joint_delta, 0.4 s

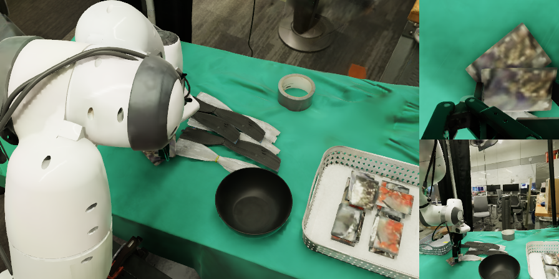R joints 16 24 10 -129 -3 146 79, 455 230 -4, -14 -2 -99, 78 61 -12, 75. Camera 10 -227 961, 45 32 -83, 58 -82 0

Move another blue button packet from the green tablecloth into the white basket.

R493469504502505468492481
